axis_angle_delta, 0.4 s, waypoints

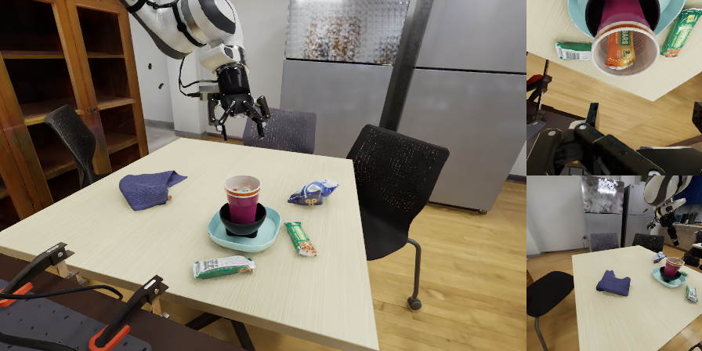R 547 -116 249, -42 -37 -83, 64 -77 2, 87. Camera 1 -341 440, 86 27 -43, 32 -95 4

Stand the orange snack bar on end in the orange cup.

position: -1.2 -0.1 0.6; rotation: -0.28 0.86 0.43 2.5; gripper: 8.8
